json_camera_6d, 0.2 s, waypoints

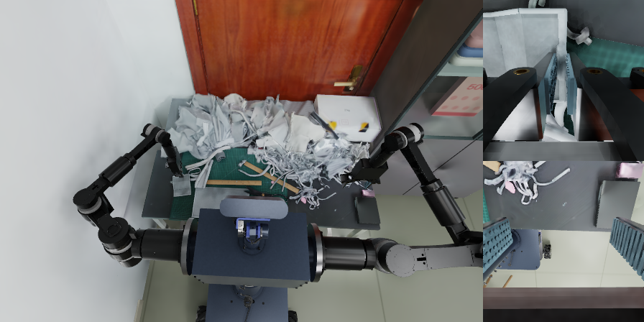R 477 107 1166, 0 48 88, 100 2 -1, 84. L -325 71 1472, 1 49 87, -11 -87 49, 8. Camera 1360, -1 -49 -87
{"right": {"position": [0.477, 0.107, 1.166], "rotation": [0.023, -0.876, 0.482, 1.000, 0.021, -0.010], "gripper": 0.084}, "left": {"position": [-0.325, 0.071, 1.472], "rotation": [-0.994, 0.099, -0.044, -0.108, -0.868, 0.485], "gripper": 0.008}}

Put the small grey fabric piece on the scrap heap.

{"right": {"position": [0.477, 0.108, 1.166], "rotation": [0.025, -0.876, 0.481, 1.000, 0.022, -0.011], "gripper": 0.084}, "left": {"position": [-0.325, 0.065, 1.457], "rotation": [-0.994, 0.100, -0.046, -0.110, -0.868, 0.484], "gripper": 0.005}}
